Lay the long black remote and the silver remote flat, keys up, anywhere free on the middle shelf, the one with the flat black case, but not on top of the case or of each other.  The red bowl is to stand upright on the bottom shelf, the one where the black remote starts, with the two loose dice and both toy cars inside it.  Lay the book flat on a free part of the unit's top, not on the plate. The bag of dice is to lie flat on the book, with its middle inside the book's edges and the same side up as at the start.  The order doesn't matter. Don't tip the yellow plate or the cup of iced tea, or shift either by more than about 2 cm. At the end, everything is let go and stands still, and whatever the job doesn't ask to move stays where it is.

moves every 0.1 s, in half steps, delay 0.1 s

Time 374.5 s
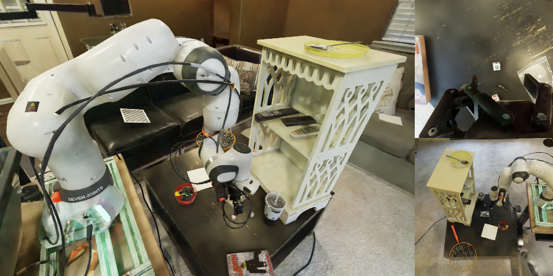C535 R530702393498600499486501599074e492535380

R513544510
R513544510
R512546508
R511540509
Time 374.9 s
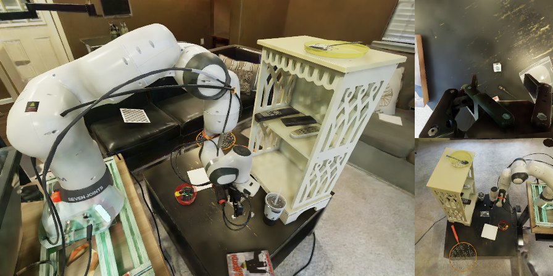C535 R530704393498600499486501599074e492538380

R511534509
R511528509
R511526509
R511524509
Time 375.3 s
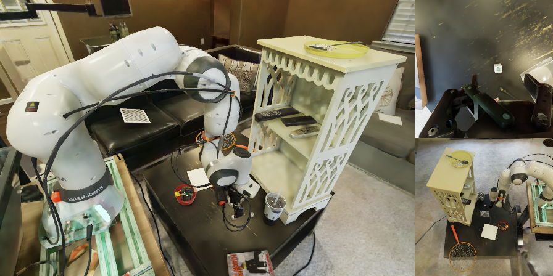C535 R530706393499600499486501599074e492540380

R508522509
R504518507
R501510507
R499502508
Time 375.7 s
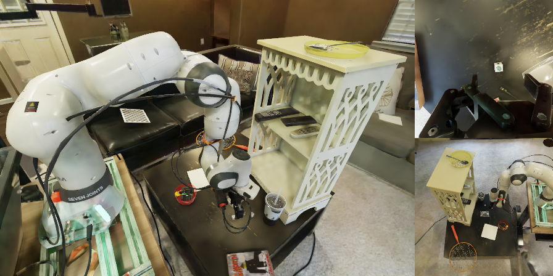C535 R532709393501600499486501599074e493543380

R499496506
R498494504
R498494501
R497494500
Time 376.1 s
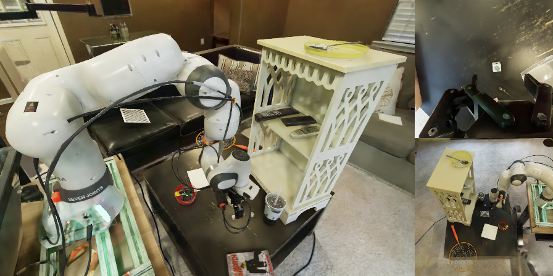C535 R532710394501600500487500599074e493544379

R497494497
R497494497
R499494498
R497494500
R497494500
R496496498
R496496498
R495498497
R496498498
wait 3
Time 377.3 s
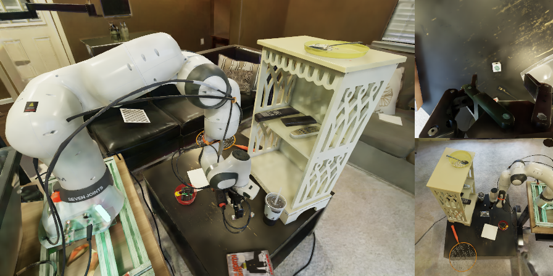C535 R532709394501600500487500599074e493543379

hold
R500500500500500503464
R500502500500500503464
R500520500500496503467
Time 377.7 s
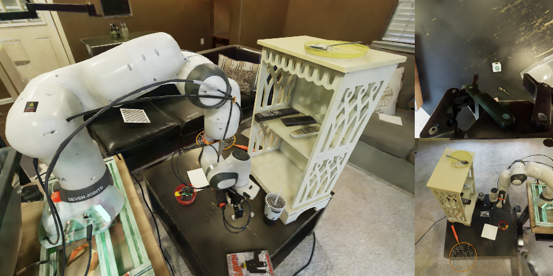C535 R532709394501600500487500599066e493543379

R501536502500494503476
R504538502500494500486
R507548502500494500495
R507554502
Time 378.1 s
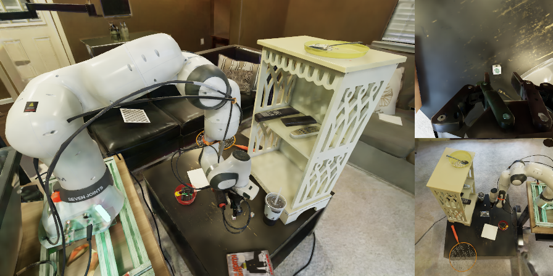C535 R531710394499600500486500599037e493544379

R508556501
R510552502
R510546502
R511542501
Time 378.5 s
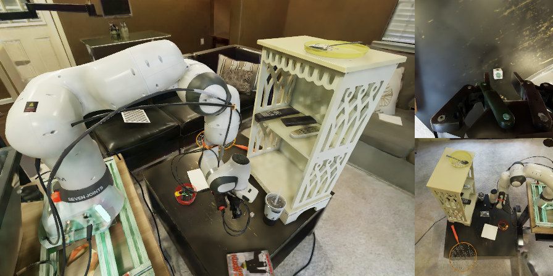C535 R530715394499600499485500599038e493548379

R511540501
R510540502
R508540501
R508534501
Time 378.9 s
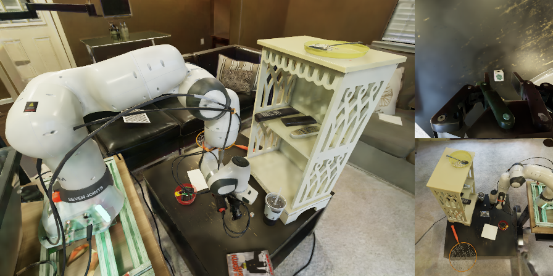C535 R531718394499600500485500599038e493551379

R508530501
R508524501
R508522501
R507520499
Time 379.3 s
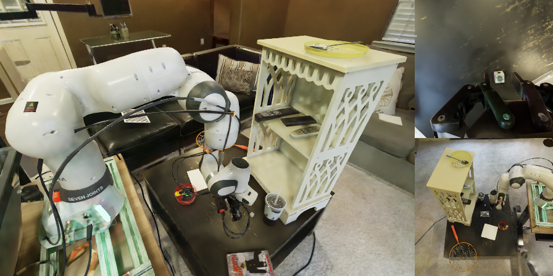C535 R531719394499600500485500599038e493553379

R507520499
R504518499
R504514499
R503508500
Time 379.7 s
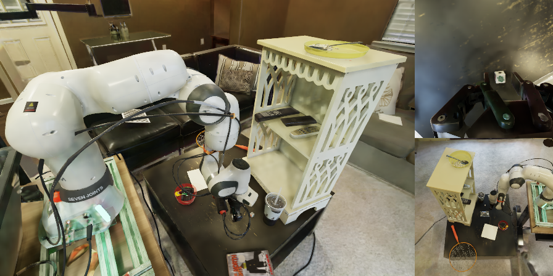C535 R531721394499600500484500599038e493555379

hold
hold
R500496500
R497496500
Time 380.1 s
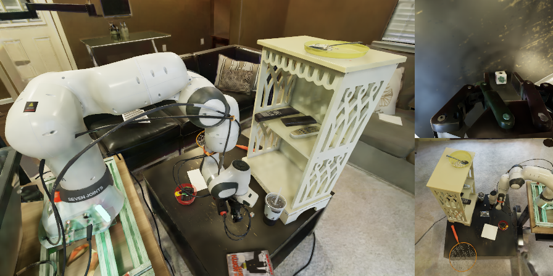C535 R532722394500600500484500599038e493556379

R497496500
R497496500
R497496500
R497496500
R497496500
R497496500
R497496500
R497496500
R497496500
R497496500
R497496500
R498496501
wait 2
